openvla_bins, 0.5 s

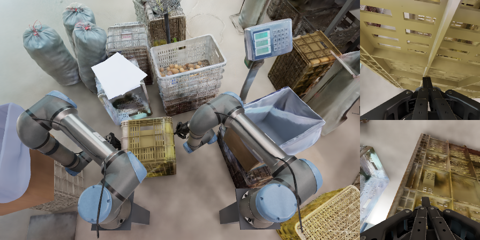R -33 98 1515, -63 35 70, 27 94 -22, 0. L -399 188 1467, 61 21 77, 28 85 -45, 1. Camera 1733, -2 -47 -88

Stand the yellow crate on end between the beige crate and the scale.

140 129 135 127 131 128 0 118 131 129 128 126 129 4
